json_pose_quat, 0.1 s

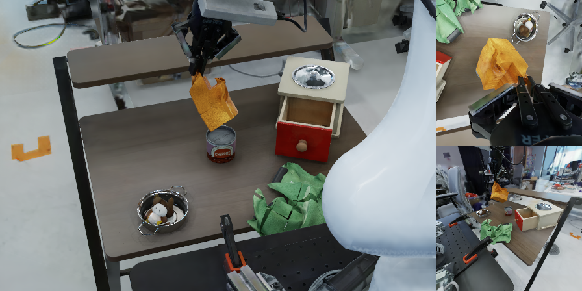R 601 143 258, -5 28 -96, -9 96 28, 12. Camera -364 319 898, 74 -17 -65, -22 -98 0
{"arm": {"position": [0.601, 0.143, 0.258], "rotation": [0.016, 0.046, -0.989, -0.140], "gripper": 0.012}}

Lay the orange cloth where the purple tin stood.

{"arm": {"position": [0.608, 0.218, 0.248], "rotation": [-0.015, -0.125, -0.983, -0.130], "gripper": 0.000}}
